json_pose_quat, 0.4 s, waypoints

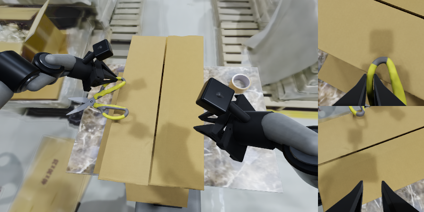R 319 -74 395, 27 62 -73, 91 -41 0, 25. L 487 187 310, 26 -55 -79, -92 -39 -3, 10. Camera 212 -12 729, 40 9 -91, 7 -99 -7
{"right": {"position": [0.319, -0.074, 0.395], "rotation": [0.201, -0.781, -0.507, -0.305], "gripper": 0.025}, "left": {"position": [0.487, 0.187, 0.310], "rotation": [0.165, 0.786, -0.527, 0.278], "gripper": 0.010}}

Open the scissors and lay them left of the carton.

{"right": {"position": [0.320, -0.075, 0.394], "rotation": [0.201, -0.782, -0.506, -0.304]}, "left": {"position": [0.493, 0.248, 0.310], "rotation": [0.149, 0.811, -0.487, 0.287], "gripper": 0.000}}
